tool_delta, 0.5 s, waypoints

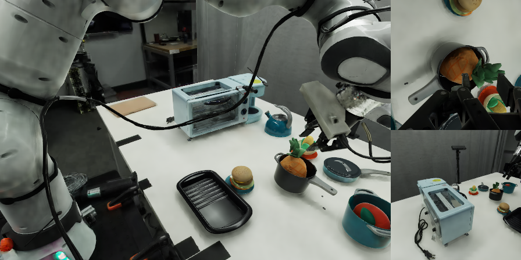R 299 344 521, -21 87 45, -16 -48 86, 37. Camera 554, -2 50 87, 100 4 0

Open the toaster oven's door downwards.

R579682607442511479501
